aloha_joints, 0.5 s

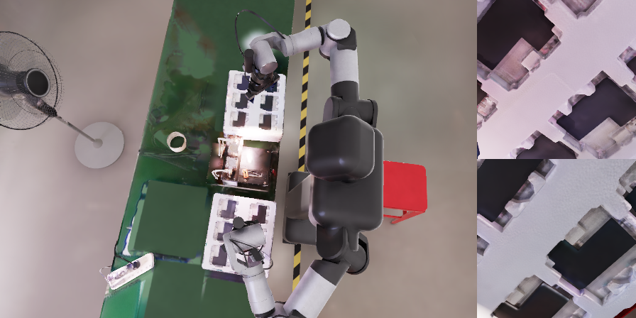R joints -15 -91 6 -112 -93 89 -19, 277 -399 206, -1 0 -100, -71 -70 1, 103. L joints -51 73 -37 -129 84 94 -109, 294 216 197, 0 -1 -100, 73 69 -1, 102. Camera 306 220 1379, 3 -26 -97, -99 -13 0
[-0.899, 1.273, -0.648, -2.245, 1.465, 1.647, -1.901, 0.99, -0.270, -1.587, 0.106, -1.947, -1.627, 1.553, -0.323, 0.99]

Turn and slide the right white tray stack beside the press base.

done
